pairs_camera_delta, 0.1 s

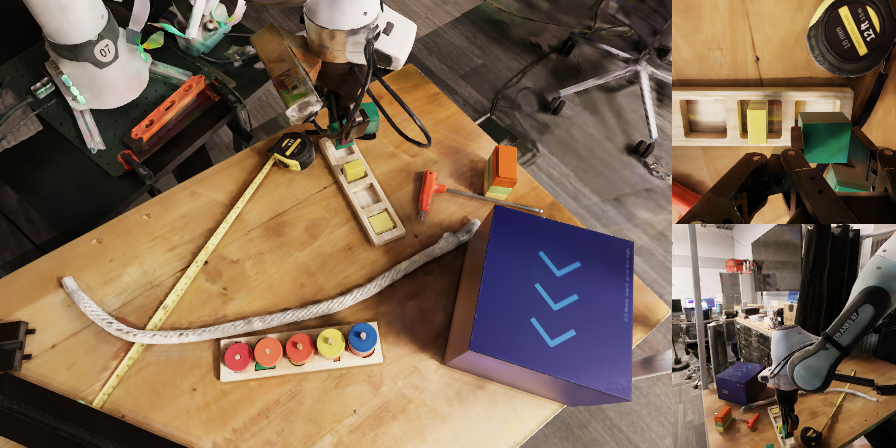R 6 -149 679, -1 47 88, -40 -81 43, 33. Camera 602, 0 -45 -89

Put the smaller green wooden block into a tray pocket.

position x=+0 y=+3 z=+8 rotation rx=+0.4 ry=-0.1 rz=-0.5 grip=-33
